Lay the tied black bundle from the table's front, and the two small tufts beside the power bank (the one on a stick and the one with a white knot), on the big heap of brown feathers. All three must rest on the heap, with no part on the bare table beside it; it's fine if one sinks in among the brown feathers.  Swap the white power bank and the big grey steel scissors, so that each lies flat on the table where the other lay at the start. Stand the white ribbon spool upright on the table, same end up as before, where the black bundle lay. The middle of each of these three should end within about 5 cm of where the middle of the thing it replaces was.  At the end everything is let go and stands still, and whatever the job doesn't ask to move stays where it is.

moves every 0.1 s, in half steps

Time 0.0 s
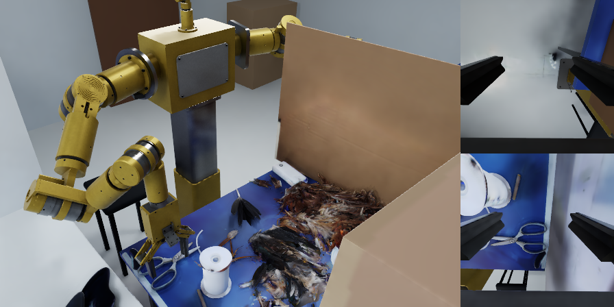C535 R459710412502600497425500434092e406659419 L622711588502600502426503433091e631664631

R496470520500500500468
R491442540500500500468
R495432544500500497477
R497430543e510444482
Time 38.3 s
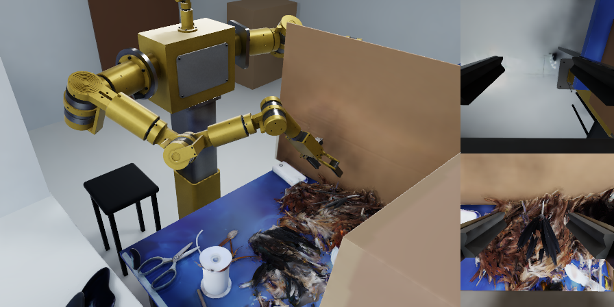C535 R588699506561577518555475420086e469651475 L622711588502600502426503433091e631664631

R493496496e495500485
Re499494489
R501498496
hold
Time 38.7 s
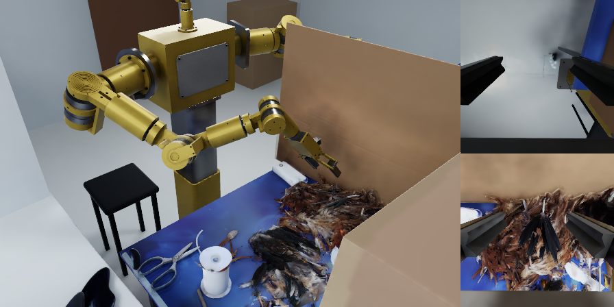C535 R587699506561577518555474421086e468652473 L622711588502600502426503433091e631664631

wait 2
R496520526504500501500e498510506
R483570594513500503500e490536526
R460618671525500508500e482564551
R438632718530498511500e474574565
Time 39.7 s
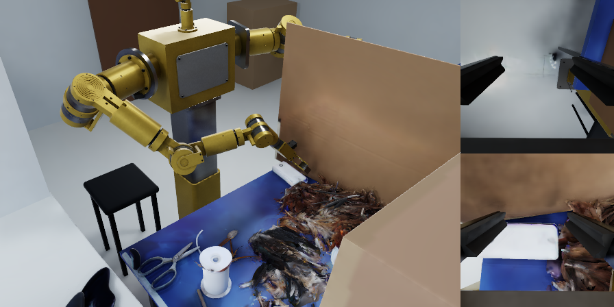C535 R574728553555575536556499417086e462667487 L622711588502600502426503433091e631664631

hold
hold
hold
hold
R499506507500500500476
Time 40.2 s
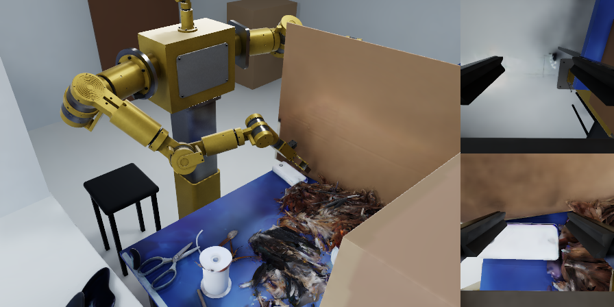C535 R574728554555575537556500417086e462667487 L622711588502600502426503433091e631664631

R499512513499500499476
R498512514501500499484
R498512514
R498516514
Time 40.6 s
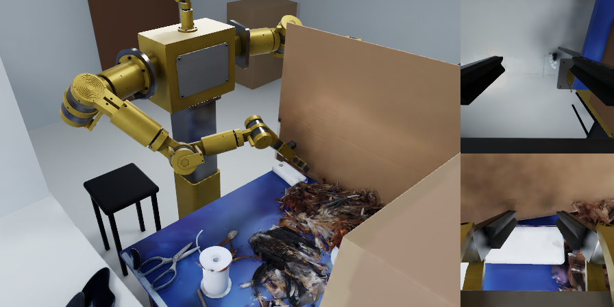C535 R574729556556574537555500416060e462668488 L622711588502600502426503433091e631664631

R499514516
R499514516e506492502
R499510513e506490500
R503512505
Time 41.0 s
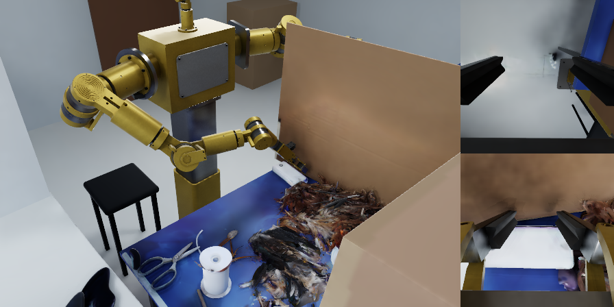C535 R574733559556574537555500417060e462667490 L622711588502600502426503433091e631664631

R506516505
R506518505
R502510504
R499510501
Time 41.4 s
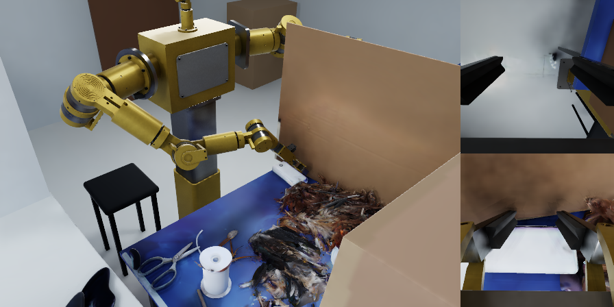C535 R575736560556574537555500417060e462667491 L622711588502600502426503433091e631664631

R500518500
R499514501
R491506498499500501500
R487502491497500503500
